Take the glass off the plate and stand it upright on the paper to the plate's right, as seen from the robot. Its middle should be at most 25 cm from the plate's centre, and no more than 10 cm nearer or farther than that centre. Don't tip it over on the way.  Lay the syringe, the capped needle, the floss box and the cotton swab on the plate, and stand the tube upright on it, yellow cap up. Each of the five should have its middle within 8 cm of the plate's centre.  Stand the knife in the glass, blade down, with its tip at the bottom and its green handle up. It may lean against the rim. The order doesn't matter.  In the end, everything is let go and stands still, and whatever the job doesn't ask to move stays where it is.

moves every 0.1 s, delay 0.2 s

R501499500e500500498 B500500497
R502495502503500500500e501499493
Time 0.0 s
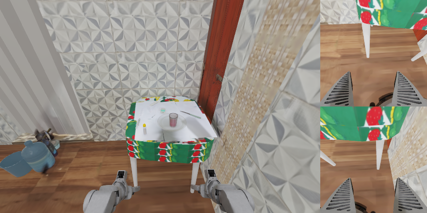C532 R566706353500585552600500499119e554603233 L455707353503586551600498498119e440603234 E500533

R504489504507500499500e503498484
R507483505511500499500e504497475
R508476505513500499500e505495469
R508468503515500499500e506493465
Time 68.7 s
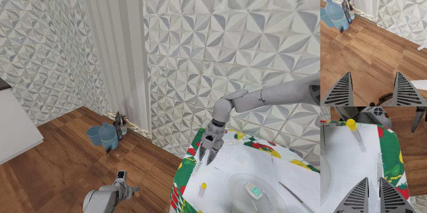C533 R564664361487598485424500565031e614540308 L459716350502586551600498500119e447612231 E500533

R498503499
hold
hold
hold
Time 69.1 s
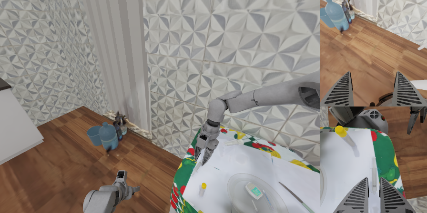C533 R561665361487598484425500566031e611542310 L459716350502586551600498500119e447612231 E500533

R500506500
R500511500
R500514500
R500514499500499500500
R500514499
R500513499
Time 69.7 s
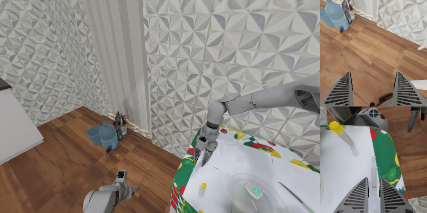C533 R561669361487598484425500567031e610544310 L459716350502586551600498500119e447612231 E500533

R499508499
R499505500
R499505501
R499504500
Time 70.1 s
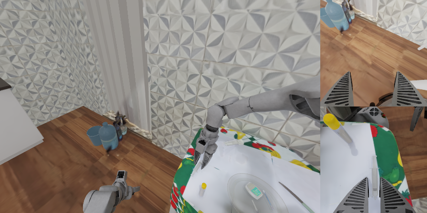C533 R561673361487598484425501567031e609547310 L459716350502586551600498500119e447612231 E500533

R499503500
R499501500500499501469
R499500500500499501469
R499500500500499500486
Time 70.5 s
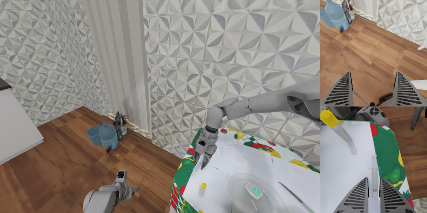C533 R561674361486598484425500566014e608548311 L459716350502586551600498500119e447612231 E500533

R500500501500499500487
R500500500500499500487
R500494499
R500488499
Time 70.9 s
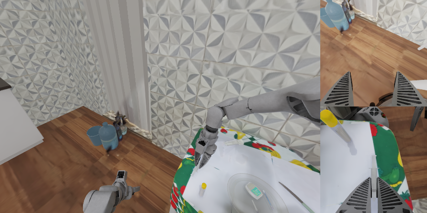C533 R561674361486598484424500566014e609547311 L459716350502586551600498500119e447612231 E500533

R501484502
R501483503
R501483503
R502484503
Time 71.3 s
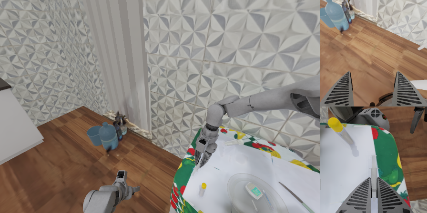C533 R561668360486598484424500565014e610545310 L459716350502586551600498500119e447612231 E500533

R502490502
R501496501
hold
R501499501
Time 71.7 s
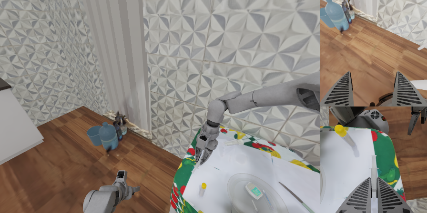C533 R561665361486598484424500565014e611543310 L459716350502586551600498500119e447612231 E500533

R502499501
R502499501
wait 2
R505500500501499499490e503498498
R518499498503495499490e509494494
R535498495504489498490e517489488
R546495487504484498490e523486483
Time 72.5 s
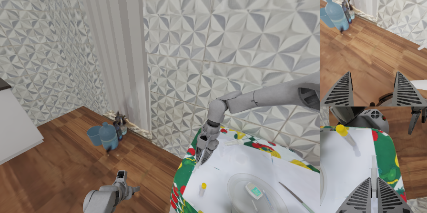C533 R564665361488598485423500563014e613541308 L459716350502586551600498500119e447612231 E500533

R552494477504481498490e528484477
R553494465502479499490e531484471
R549493456500478501490e529486468
R543494448497479502490e527489467
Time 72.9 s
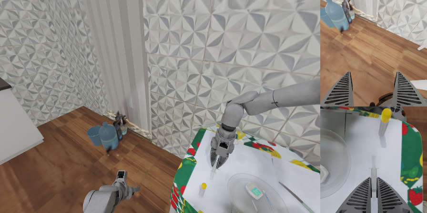C533 R586665352496599488409501541014e622536300 L459716350502586551600498500119e447612231 E500533

R536494445496481502490e523492468
R528496448495484502490e519495471
R518496458496488502490e513497477
R510497473497493502490e508498485
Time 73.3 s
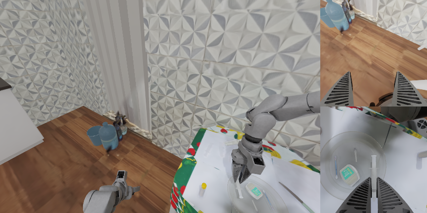C533 R603664329499598481401502514014e632533289 L459716350502586551600498500119e447612231 E500533

R502498489499497502490e503499494
R500499497
hold
hold
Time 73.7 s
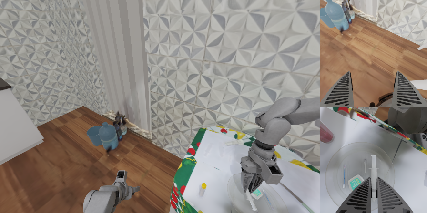C533 R605663325498598480401500510014e634532285 L459716350502586551600498500119e447612231 E500533

hold
hold
hold
hold
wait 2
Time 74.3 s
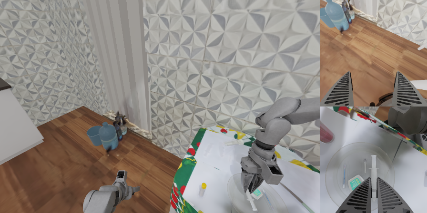C533 R605663324498598480400500509014e634532285 L459716350502586551600498500119e447612231 E500533

R500505500
R500510500
R500513500
R500514501
R500514501
R500513502
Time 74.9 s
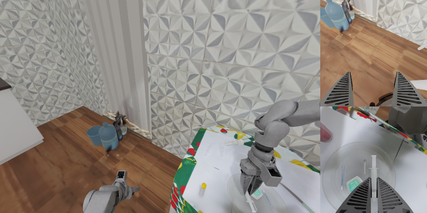C533 R605668324498598479400500509014e634534286 L459716350502586551600498500119e447612231 E500533

R500509502
R500506502
R500506502
R500505503
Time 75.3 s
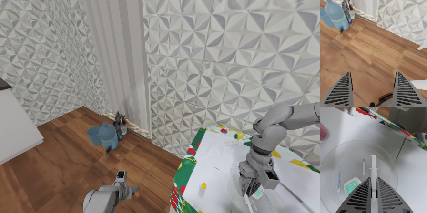C533 R604670324498598479400500509014e633535287 L459716350502586551600498500119e447612231 E500533

R500504502
R500502503500500500515
R500501503500500500515
R500501501500500500513
